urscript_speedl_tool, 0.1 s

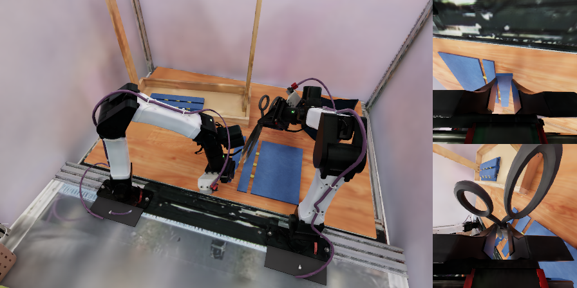R 179 680 677, -69 45 57, 63 76 17, 25. L 37 763 482, 23 94 -25, -92 30 25, 35. Camera 810, 0 77 64, 100 0 0

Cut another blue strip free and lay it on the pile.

speedl(in_tool([0.014, 0.022, -0.025, 0.00, 0.00, 0.00]), a=5) # right
rq_move(255) # right
speedl(in_tool([0.000, 0.000, 0.000, 0.00, 0.00, 0.00]), a=5) # left
rq_move(198) # left
